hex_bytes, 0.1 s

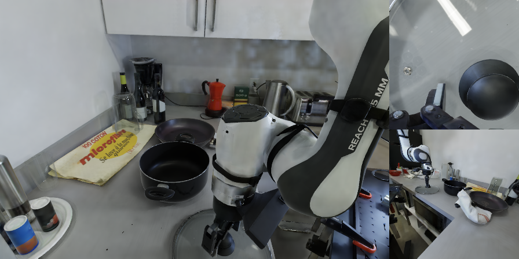R 86 448 292, 0 100 0, -70 0 -72, 88. Camera 494, 1 44 90, 100 -3 0

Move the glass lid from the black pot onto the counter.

8037FB79280080080000F
